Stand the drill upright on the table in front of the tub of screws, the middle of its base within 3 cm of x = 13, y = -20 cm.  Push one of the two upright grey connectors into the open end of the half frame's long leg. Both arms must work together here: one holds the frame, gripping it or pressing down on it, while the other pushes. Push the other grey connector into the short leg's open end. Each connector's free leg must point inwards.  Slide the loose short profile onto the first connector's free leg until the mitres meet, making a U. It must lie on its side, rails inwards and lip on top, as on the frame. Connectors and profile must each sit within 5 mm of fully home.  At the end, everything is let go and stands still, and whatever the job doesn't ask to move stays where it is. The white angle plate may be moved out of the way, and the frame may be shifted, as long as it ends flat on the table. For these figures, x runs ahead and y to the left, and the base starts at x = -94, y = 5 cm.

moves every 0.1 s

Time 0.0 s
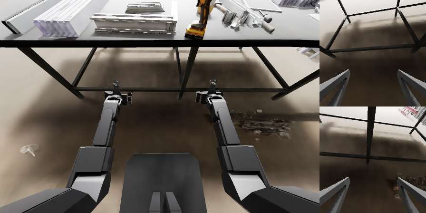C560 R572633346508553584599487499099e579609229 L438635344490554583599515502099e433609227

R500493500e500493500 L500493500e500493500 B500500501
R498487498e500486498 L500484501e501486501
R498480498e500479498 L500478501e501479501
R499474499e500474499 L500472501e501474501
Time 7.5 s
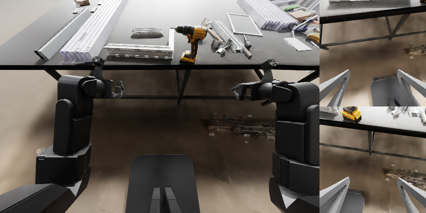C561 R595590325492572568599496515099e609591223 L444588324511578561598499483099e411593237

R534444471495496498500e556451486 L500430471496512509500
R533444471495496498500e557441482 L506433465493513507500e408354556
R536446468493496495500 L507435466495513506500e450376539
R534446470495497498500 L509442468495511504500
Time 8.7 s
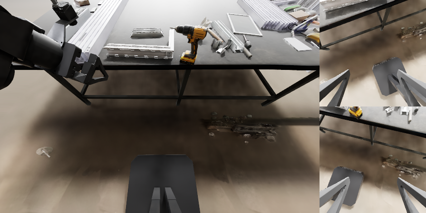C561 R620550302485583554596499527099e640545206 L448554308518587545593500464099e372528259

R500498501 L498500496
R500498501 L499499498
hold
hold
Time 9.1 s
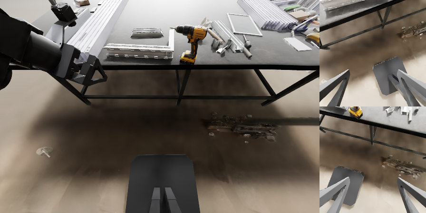C561 R620550302485583553596499527099e640545206 L448554307517588545593500464099e372527259

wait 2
B505501500
B510501500
B515502500
B518502500
B520503500
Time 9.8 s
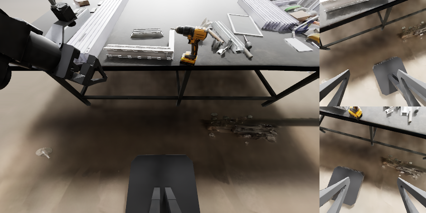C560 R619550302486583553596499526099e638545206 L447554309518588545593500463099e370527262

B520503500
B520503500
B520503500
B520503500
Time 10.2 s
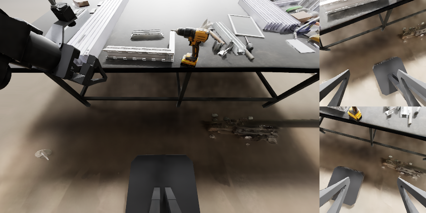C560 R620548300486583553597499526099e639543204 L448552308518588545593500463099e371526260

B520503500
B520503500
B520503500
B520503500
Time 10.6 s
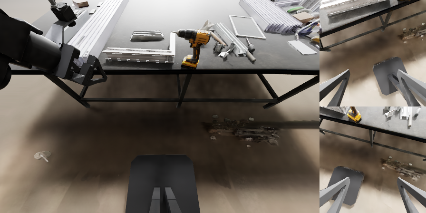C560 R620547302486583553596499527099e639541206 L447550308518588545593500463099e371524260

B520503500
B520503500
B520503500
B520503500
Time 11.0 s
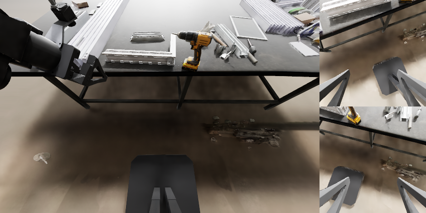C561 R622552300486583553597499526099e640546204 L449556308518588545593500462099e373529261

B520503500
B520503500
B520503500
B520503500
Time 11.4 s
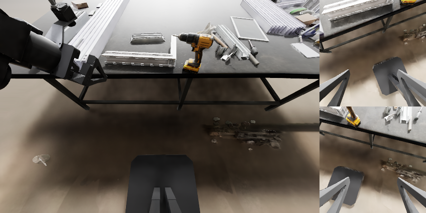C560 R620550302486583553596499526099e640545206 L448554308518588545593500463099e372527261

B520503500
B520503500
B520503500
B520503500
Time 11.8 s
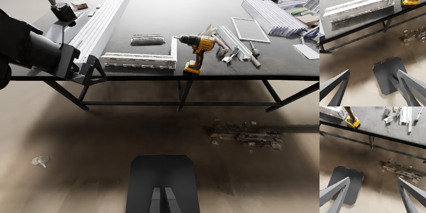C560 R622547303485583553596499527099e643542207 L450551308517588545593500464099e374525260

B520503500
B520503500
B520503500
B520503500
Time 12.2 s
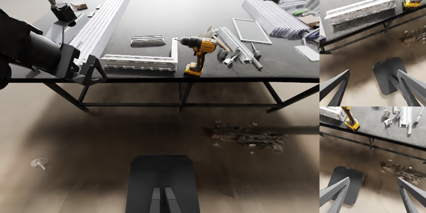C560 R622549302486583553597499526099e641543206 L450552310518588545593500463099e373526263

B520503500
B520504500
B520504500
B520503500
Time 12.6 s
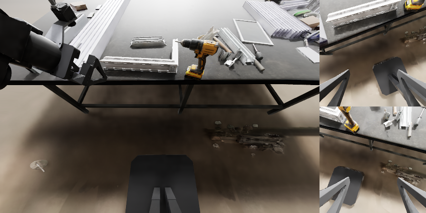C560 R622549306486583553596499526099e641544210 L449553313518588545593500463099e373527265

B520503500
B520503500
B520503500
B520503500
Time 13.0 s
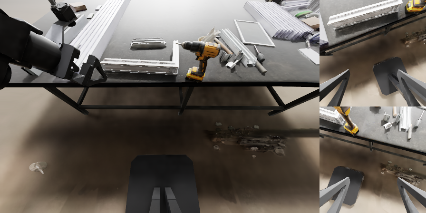C560 R624546303486583553597499526099e643541207 L452550311518588545593500463099e375523263

B520503500
B520503500
B520503500
B520503500
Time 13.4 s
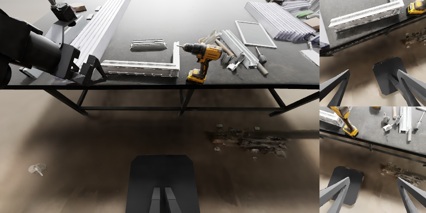C560 R623548297486583553597500525099e642543201 L451552306518588544592500462099e374526259

B520503500
B520503500
B520503500
B520503500
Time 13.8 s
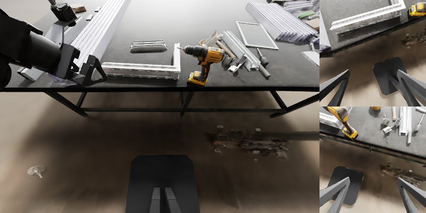C560 R619548306486583553596500526099e638542210 L446551313518588545593500463099e370525265

B520503500
B520503500
B520503500
B520503500
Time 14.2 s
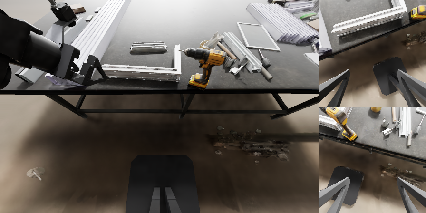C560 R621548302486583553596500527099e641543206 L449552308518588545593500463099e372526261

B520503500
B520503500
B519503500
B519503500
